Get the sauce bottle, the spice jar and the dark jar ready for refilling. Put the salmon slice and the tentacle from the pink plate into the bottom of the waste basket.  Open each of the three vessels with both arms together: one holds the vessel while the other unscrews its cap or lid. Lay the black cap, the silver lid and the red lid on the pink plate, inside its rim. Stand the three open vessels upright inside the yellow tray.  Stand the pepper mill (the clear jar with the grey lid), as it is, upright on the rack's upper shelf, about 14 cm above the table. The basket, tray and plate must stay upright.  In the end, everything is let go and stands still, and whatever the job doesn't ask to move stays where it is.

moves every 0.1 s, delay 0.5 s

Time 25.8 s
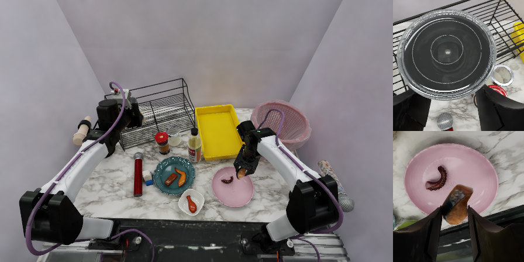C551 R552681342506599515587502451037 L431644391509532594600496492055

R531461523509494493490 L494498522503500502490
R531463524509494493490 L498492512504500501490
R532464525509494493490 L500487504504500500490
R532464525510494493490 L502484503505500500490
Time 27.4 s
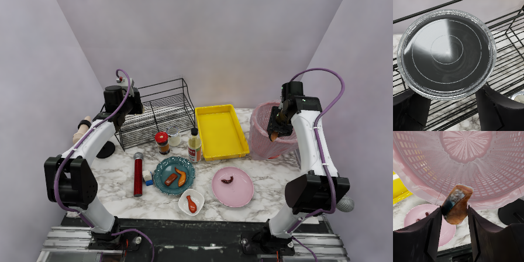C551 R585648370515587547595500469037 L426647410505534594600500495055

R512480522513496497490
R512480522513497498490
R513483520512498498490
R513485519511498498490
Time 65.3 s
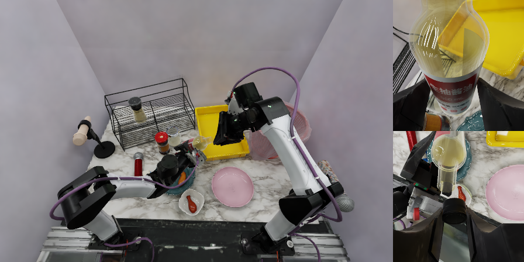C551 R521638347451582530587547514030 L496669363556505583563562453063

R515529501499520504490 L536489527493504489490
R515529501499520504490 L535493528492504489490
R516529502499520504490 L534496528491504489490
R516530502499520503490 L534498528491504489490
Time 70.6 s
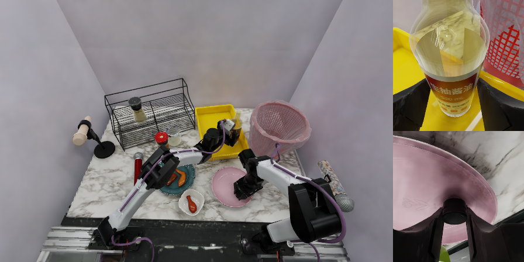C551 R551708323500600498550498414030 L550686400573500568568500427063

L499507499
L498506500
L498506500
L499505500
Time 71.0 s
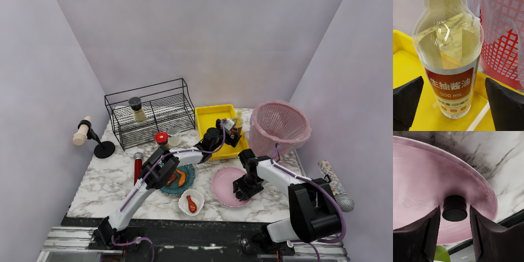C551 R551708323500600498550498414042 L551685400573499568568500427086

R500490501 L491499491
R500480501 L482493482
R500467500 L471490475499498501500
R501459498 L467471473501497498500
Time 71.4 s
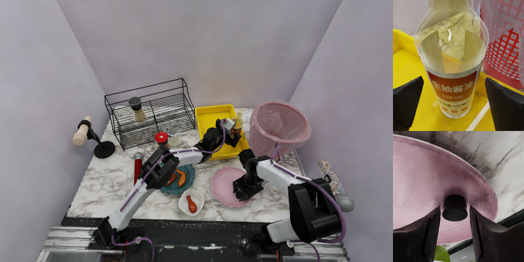C551 R551708323500600498550498414042 L551685400573499568568500427086

R502461494 L466451475505495495500
R503467490 L466452475506495494500
R504481487496500499500 L464460477505494494500
R504491488496499499500 L463468477504493495500
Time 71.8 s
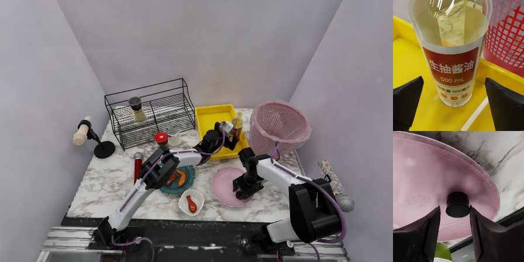C551 R550706324499600499550499414042 L547692397572507569569500427086

R503496490497500499500 L462474479503493496500
R502498493 L460476480503492496500
R502498496 L460474481503492496500
R502498497 L459475482503492495500
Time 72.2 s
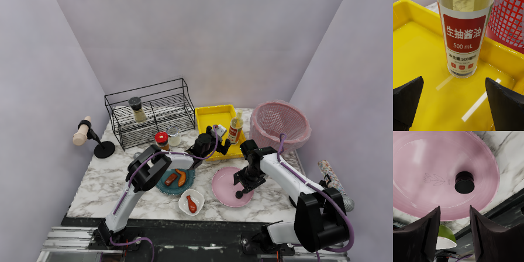C551 R550694326499600502550502414042 L535689390569510572572500431086

R501498497 L459476482503492495500
R501498498 L458478483503492495500
L458480483503492496500
L458481482503492496500
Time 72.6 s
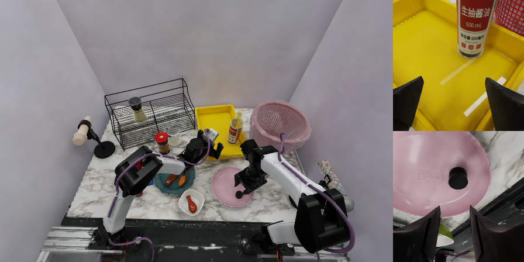C551 R550693324499600499550499414042 L524688383564513576576501435086

L458482482503492496500
L457483481503492496500
L457484482502491497500
L457486482502491497500
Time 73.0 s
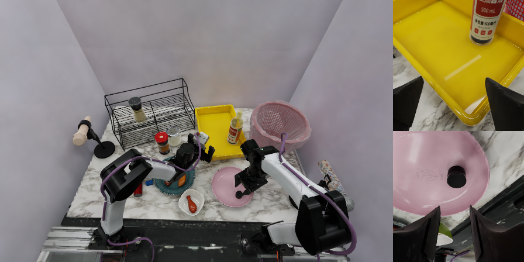C551 R550692323499600499550499414042 L512687377558515580581501441086

L457487483502492497500
L456492483501492498500
L455494484501492498500
L455495485501492498500
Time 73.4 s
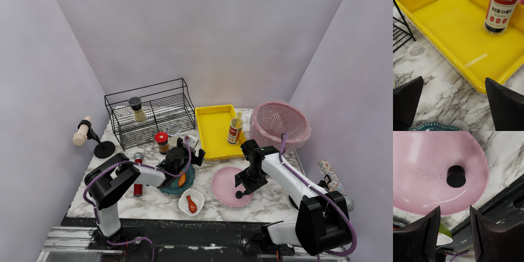C551 R550692323499600499550499414042 L499686372552516584585502447086

L456497487501493498500
L455499489501493498500
L456500492501495498500
L458500493502496498500
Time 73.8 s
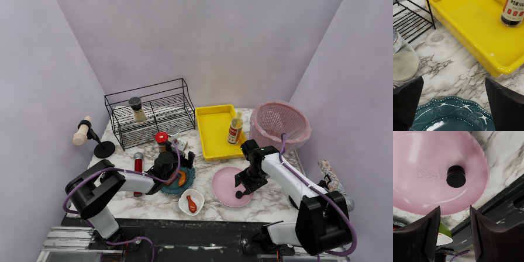C551 R550692323499600499550499414042 L486685368544517588589502455086

L473497494502499498500
L479497496503501498500
L483496497503503498500
L481499497503503498500
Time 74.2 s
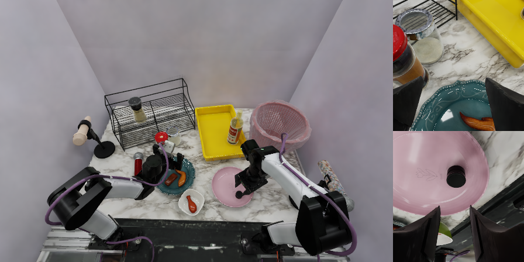C551 R550692323499600499550499414042 L472686365536518592593502463086

L485498497503503499500
L491495497504504499500
L495494497504505499500
L494495497504505499500
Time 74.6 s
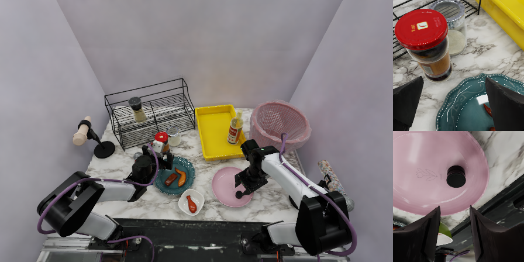C551 R550692323499600499550499414042 L461687366530518594595501469086

L492496497504504500500
L494496497504504500500
L496497496504504500500
L496498496504504500500
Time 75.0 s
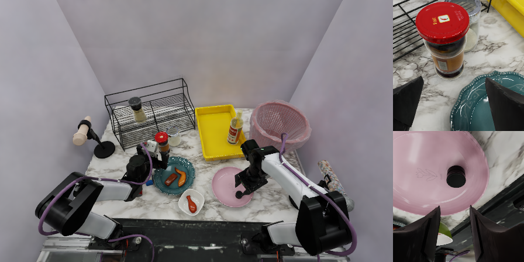C551 R550692323499600499550499414042 L455688367529519594596500471086

L496499496503504501500
L499500495503504501500
L502501495502504501500
L503501494502504501500
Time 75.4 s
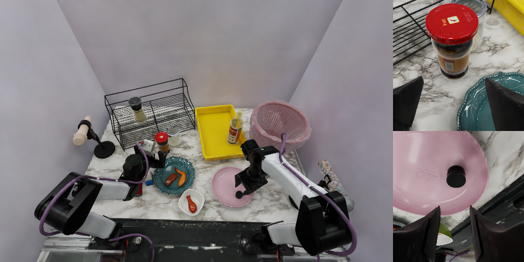C551 R550692323499600499550499414042 L452688368529518594596499471086

L502502494501503501500
L502503494501503501500
L503502494501503501500
L502502495501502501500
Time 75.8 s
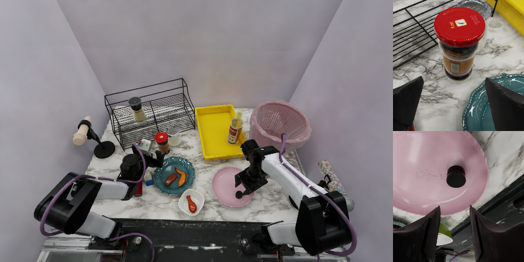C551 R550692323499600499550499414042 L450687369529516594596499470086

L502500497
hold
hold
hold
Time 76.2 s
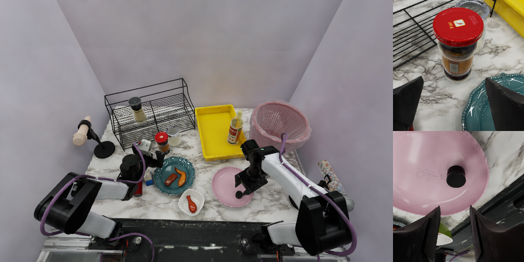C551 R550692323499600499550499414042 L450687368531516594595499469086

hold
hold
hold
L504505509502501500500
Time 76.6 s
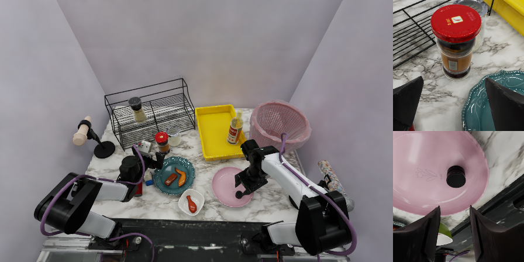C551 R550692323499600499550499414042 L450687368531515594595500468086

L508508518504501499500
L511510528506501498500
L514502536510501497500
L516484542515501495500
L515477542516501495500
L513477536513501496500
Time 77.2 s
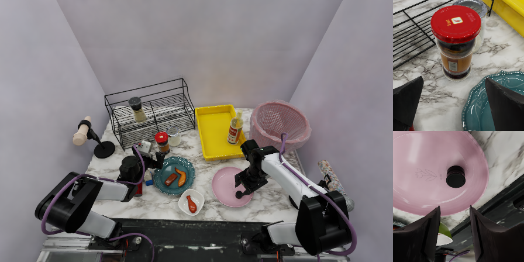C551 R550692323499600499550499414042 L450689368532515594595500468086

L511479531511500497500
L508483522508500498500
L506487515506500498500
L504489510504500499500
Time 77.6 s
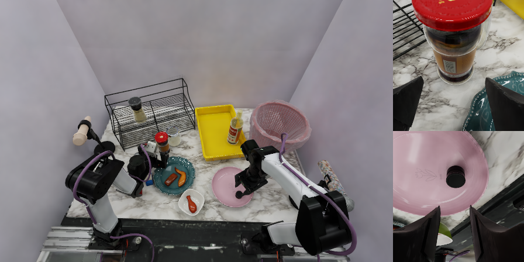C551 R550693323499600499550499414042 L453698375532516593595500468086

L504490509503500499500
L503490509503500499500
L504490509503500499495
L503492508503500499495
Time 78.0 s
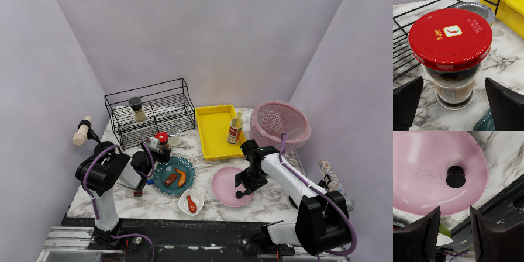C551 R550693323499600499550499414042 L455695382533508594594500467086

L502496504
hold
hold
hold
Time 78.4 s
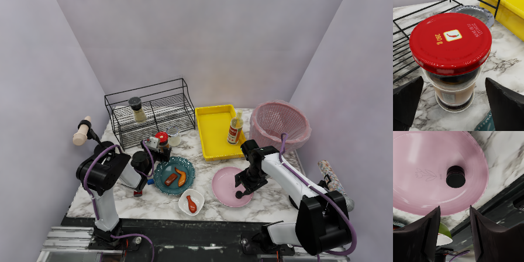C551 R550693323499600499550499414042 L456694383533506594594500467086

L500501500500500500460
L500500500500500500460
L500500500500500500460
L500500500500500500460
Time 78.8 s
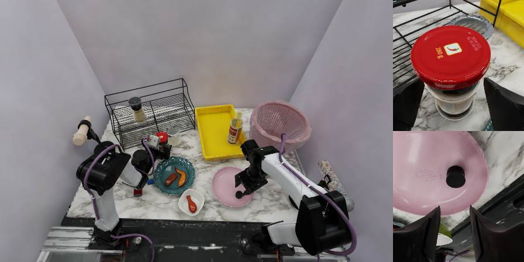C551 R550693323499600499550499414042 L456692384533504594594500467082

L500500500500500500460
L500500500500500500460
hold
hold
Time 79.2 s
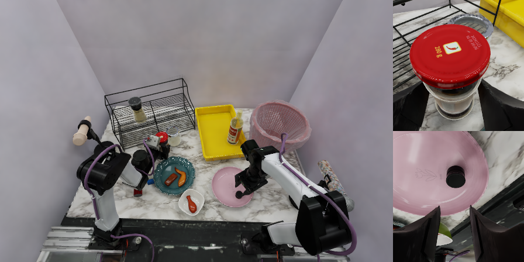C551 R550693323499600499550499414042 L456693384533504594594500467064

L500488498
L500475497
R492491507502500503540 L500462494501500501490
R484482515503501505540 L501449492503501501490
R476473522505502508529 L503437489510503504490
R469466528507503511500 L505429488515504506490
R467464527507503512500 L512434486517506509490
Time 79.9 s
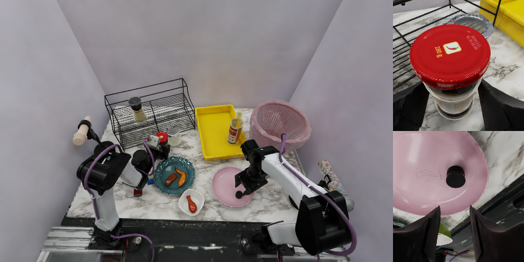C551 R550693323499600499550499414042 L456693384533505594594500467064

R467464524506503512500 L519442483517507512490
R467465523505503512500 L527456482515507513490
R466464523505503513500 L531465483513506513490
R466464523505504513500 L532470485512505511490
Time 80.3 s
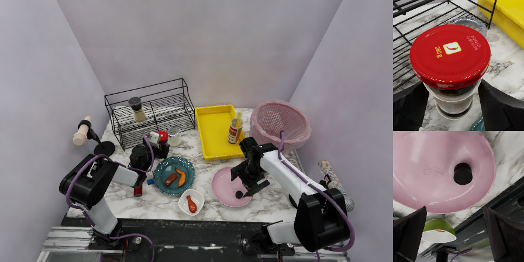C551 R548690327498600501550502414081 L457686381534511593594503466064

R465464523505504513500 L531471488513504509490
R464464523505503513500 L530467491514503506490
R464464523505503514500 L531464495515502504490
R463465523505502514500 L533465497515502503490
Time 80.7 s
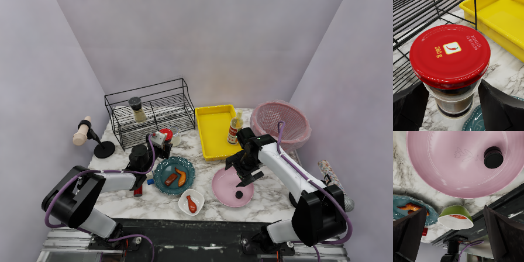C551 R540681335490599508548512413081 L464677376542509590589517457064

R463465523504502514500 L535467500515502503490
R461466523504502513500 L536469500515502502490
R460466523504502513500 L537470500515502501490
R469473515503502511500 L525466504514500498490
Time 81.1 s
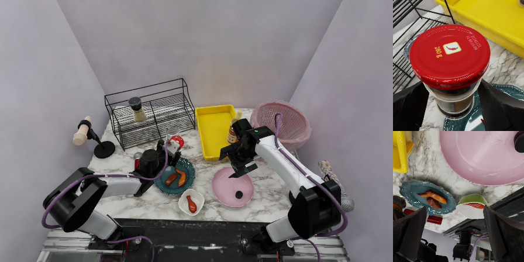C551 R533674342482598513544520413081 L475681368549516586580530449064

R471475513503501511500 L522463506514500496490
R473477513503501510500 L519459508515499494490
R471476516504501511500 L520459509515499494490
R474478513504500510500 L519459508514500493490
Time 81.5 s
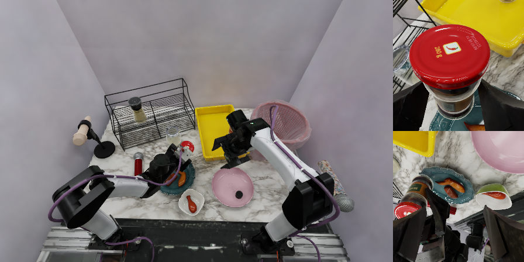C551 R524667349475595518540527413081 L486683363553519583573540444064

R476479511503500509500 L513457509513499491490
R477478511504500509500 L508458510512499490490
R477478512504500509500 L506458511512498490490
R479480509504500508500 L506458510512498490490
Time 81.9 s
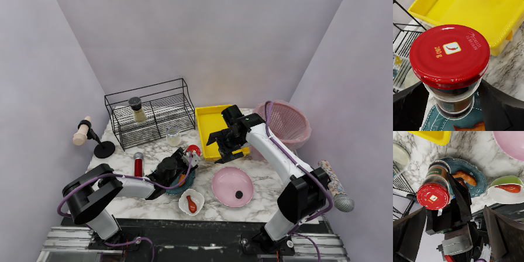C551 R518664353470594519537530412081 L492686361555521581568546442064

R480481509504500508500 L506458510511498489490
R480480509504500508500 L506459510511498489490
R480480510505499509500 L505463508510499490490
R481480510505499508500 L503470505508499492490
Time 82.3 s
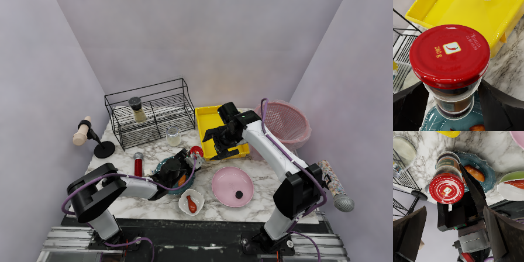C551 R514662356468593520536531412081 L495686360556521580566548442064

R484481508504499508500 L502478502506500494490
R485481507504499508500 L500485501503500496490
R487482506504499507500 L500489500502500497490
R488483505504499507500 L500493499
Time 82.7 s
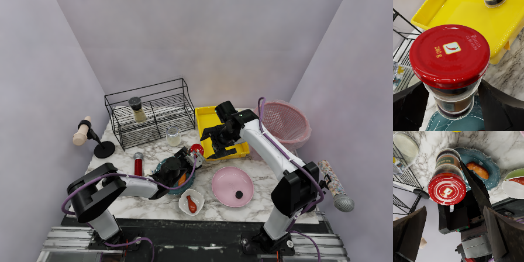C551 R512661357466592520535532412081 L495682362555516582568548445064

R488483505504499507500 L500497499
R488483506504499507500
R489484505504499506500 L500504499
R492489504504499504500 L500504499
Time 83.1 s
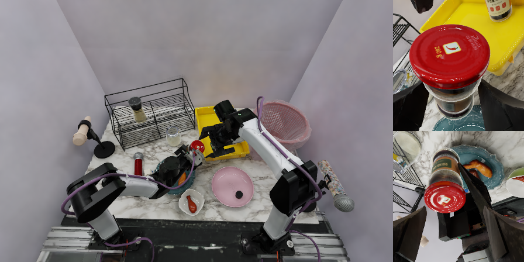C551 R510661358465592520534532412081 L496678363555509583571548448064

R495495502 L500504499
L500504499
L500504499
L500504499
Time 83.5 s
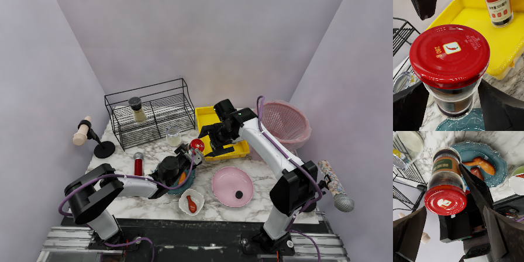C551 R509659358463590522533535412081 L496675363555507583572547449064

R502501499 L500504499
R502501499 L500503499
R502501499 L500504499
R502501499 L500504499
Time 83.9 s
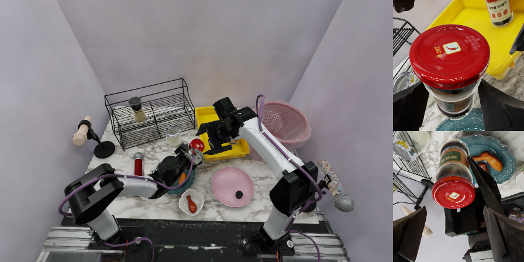C551 R507657359460588524533538414081 L496675363555507583572547449064

R502501499 L500503500
L500503499
L500503500
R502501499 L500502500
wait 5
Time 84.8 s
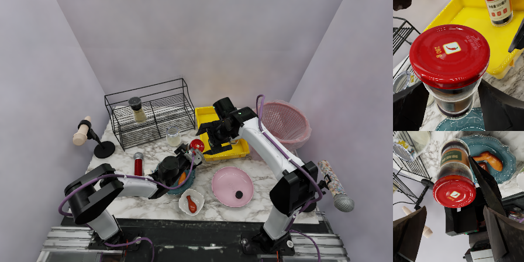C551 R507657359460588524533538414081 L496676363555507583571547448064

hold
hold
hold
R494504501
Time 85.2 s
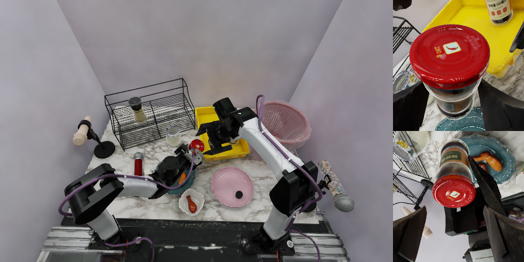C551 R507657359460589523533538413081 L496676363555508583571547448064

R488509503
R485514504
R484517505
R487521508
R489523510
R491520509
R493518508
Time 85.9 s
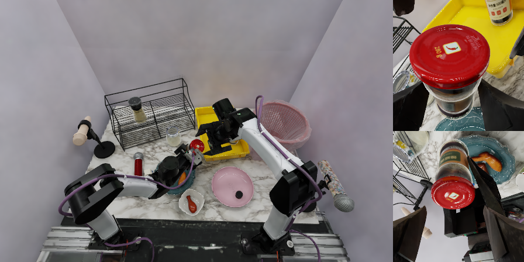C551 R506658359460588523533538413081 L496676363555508583571547448064

R494515506
R496513505
R496513504
R496514504497500498500
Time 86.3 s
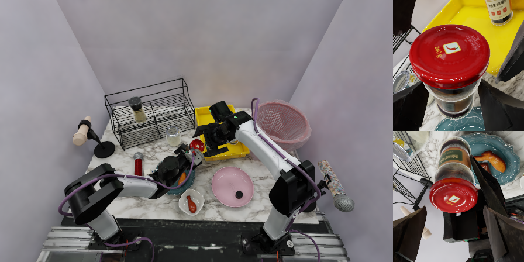C551 R503660359458588524533539414081 L496676363555508583571547448064

R497512503497500498500
R498508502
hold
R499494500
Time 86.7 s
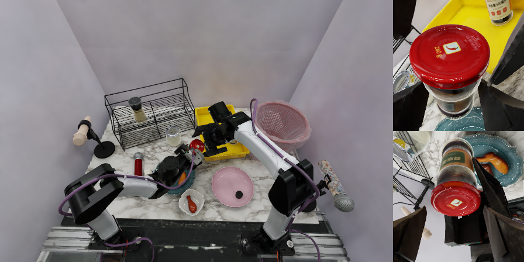C551 R502661360458587525532540414081 L496676363555508583571547448064

R500494500
R500494500
R500494501
R500494501
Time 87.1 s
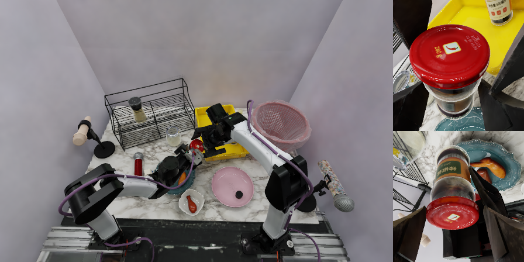C551 R502666361460589522533536413081 L496676363555508583571547448064

R500494501
R500495500501500501460
R501497499501500500460
R501498499500500500460
R501498499501500500460
R501498499501500500460
R501498499500500500460
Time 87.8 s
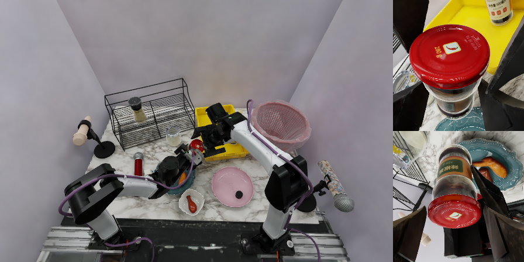C551 R501665361460589523533537413076 L496676363555508583571547448064

hold
R501498499
R501498499509483496490
R501499499517466491490
